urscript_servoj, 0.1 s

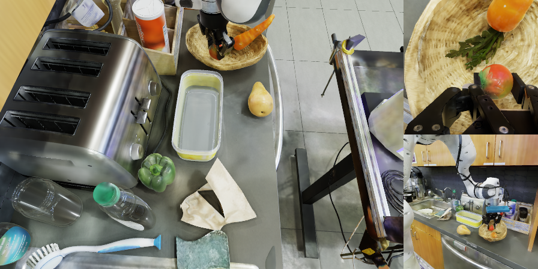R joints -7 17 -13 -129 -4 144 -55, 492 -193 46, -7 -8 -99, -61 79 -2, 41. Camera 497 376 607, 3 -46 -89, -100 -7 0
servoj([-0.1143, 0.3041, -0.2272, -2.2580, -0.0644, 2.5198, -0.9513])
rq_move(134)

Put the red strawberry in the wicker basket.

servoj([-0.1128, 0.2966, -0.2282, -2.2628, -0.0666, 2.5167, -0.9492])
rq_move(95)
